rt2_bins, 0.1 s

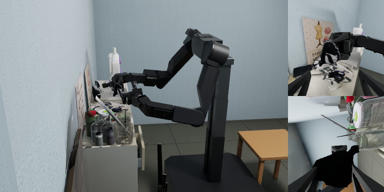R 539 -20 201, 5 100 -4, -15 -3 -99, 55. L 484 58 196, 48 -87 6, -88 -48 9, 86. Camera 565 1784 804, -10 -93 -34, -99 11 0

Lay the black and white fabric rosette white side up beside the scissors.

0 127 129 129 137 140 129 162 134 121 127 128 128 126 36
